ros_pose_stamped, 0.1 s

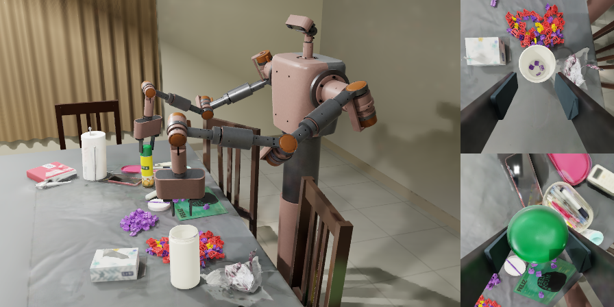R 606 -455 200, 9 -16 -98, -88 -47 -1, 58. L 643 408 284, -9 -33 -94, -96 28 -1, 47. Camera 940 1679 950, -32 -88 -34, -94 34 0
right_pose: {position: {x: 0.6059, y: -0.4546, z: 0.2005}, orientation: {x: 0.854, y: -0.513, z: 0.081, w: 0.042}}
right_gripper: {position: 0.0577}
left_pose: {position: {x: 0.6428, y: 0.4079, z: 0.2844}, orientation: {x: 0.590, y: -0.789, z: 0.106, w: 0.137}}
left_gripper: {position: 0.0465}

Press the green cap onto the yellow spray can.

right_pose: {position: {x: 0.6060, y: -0.4546, z: 0.2005}, orientation: {x: 0.854, y: -0.513, z: 0.081, w: 0.042}}
right_gripper: {position: 0.0167}
left_pose: {position: {x: 0.6428, y: 0.4079, z: 0.2842}, orientation: {x: 0.590, y: -0.788, z: 0.106, w: 0.137}}
left_gripper: {position: 0.0451}
